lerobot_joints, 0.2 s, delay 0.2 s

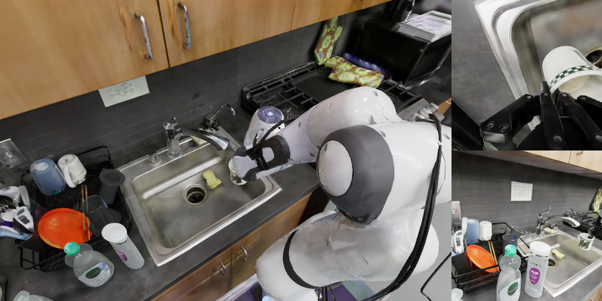R joints 0 -20 -24 -164 -16 163 5, 399 -143 225, 29 -8 -96, 24 97 -1, 8. Camera -93 278 972, 58 -37 -72, -54 -84 0
{"j1.pos": -0.1, "j2.pos": -20.2, "j3.pos": -24.2, "j4.pos": -164.4, "j5.pos": -16.4, "j6.pos": 163.1, "j7.pos": 5.0, "grip.pos": 9}

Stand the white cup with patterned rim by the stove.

{"j1.pos": 1.0, "j2.pos": -19.1, "j3.pos": -34.6, "j4.pos": -158.3, "j5.pos": -13.3, "j6.pos": 159.7, "j7.pos": -5.9, "grip.pos": 0}
